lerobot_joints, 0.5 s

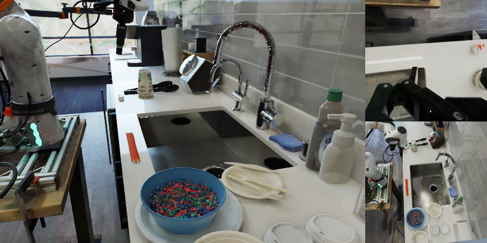R joints 14 -36 10 -153 24 111 12, 272 194 277, -20 23 -95, 4 97 22, 88. Camera 277 -892 403, 21 91 -37, 97 -22 0
{"j1.pos": 13.6, "j2.pos": -35.7, "j3.pos": 9.5, "j4.pos": -153.2, "j5.pos": 23.7, "j6.pos": 110.9, "j7.pos": 11.6, "grip.pos": 100}

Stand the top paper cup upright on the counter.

{"j1.pos": 13.2, "j2.pos": -20.1, "j3.pos": 5.5, "j4.pos": -149.4, "j5.pos": 39.1, "j6.pos": 113.7, "j7.pos": 14.4, "grip.pos": 100}
